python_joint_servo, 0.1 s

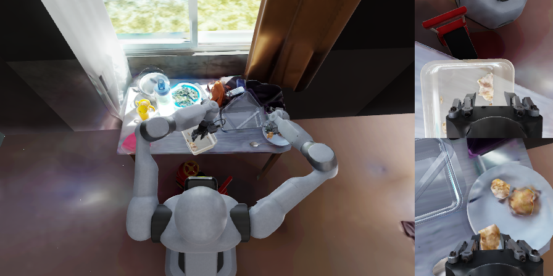R joints 46 37 -103 75 143 -42 34, 591 -458 80, 25 -16 -95, -23 -97 10, 35. L joints -45 -89 98 -63 -25 -12 78, 527 20 116, -7 24 -97, -42 87 25, 54. Camera -119 0 1317, 48 -3 -88, -2 -100 2
right.servo_j([0.809, 0.652, -1.805, 1.305, 2.497, -0.737, 0.590])
right.gripper.move(0.035)
left.servo_j([-0.783, -1.555, 1.707, -1.102, -0.428, -0.211, 1.357])
left.gripper.move(0.054)

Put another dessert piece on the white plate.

right.servo_j([0.921, 0.818, -2.187, 1.161, 2.570, -0.740, 0.311])
right.gripper.move(0.033)
left.gripper.move(0.053)
